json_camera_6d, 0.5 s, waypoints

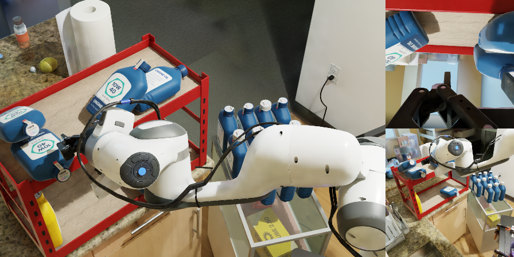R -270 6 1161, -52 -20 83, -79 48 -39, 66. Camera 1315, 0 -70 -72
{"arm": {"position": [-0.270, 0.006, 1.161], "rotation": [0.319, 0.856, 0.407, -0.789, 0.478, -0.386], "gripper": 0.066}}

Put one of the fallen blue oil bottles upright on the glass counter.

{"arm": {"position": [-0.356, 0.011, 1.138], "rotation": [0.371, 0.841, 0.393, -0.731, 0.526, -0.434], "gripper": 0.066}}
